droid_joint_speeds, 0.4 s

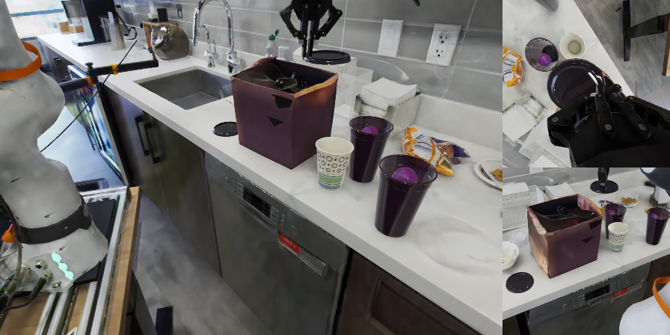R joints -10 4 23 -98 -2 102 -67, 568 121 317, -3 -1 -100, -98 18 3, 9. Camera 300 -537 478, 16 82 -55, 97 -22 -4

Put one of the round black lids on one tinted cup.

[-0.12, 0.27, -0.10, -0.10, -0.09, 0.35, -0.43, 1.00]
